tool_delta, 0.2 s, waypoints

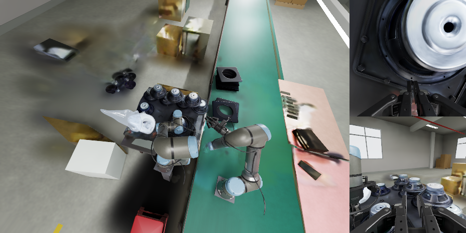R 306 1055 673, -67 0 74, 74 0 67, 23. L 27 1245 634, 0 100 0, 100 0 -2, 7. Camera 1304, 1 84 55, 100 -1 0

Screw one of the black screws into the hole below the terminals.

R500500500500500500501 L499500507500500500493
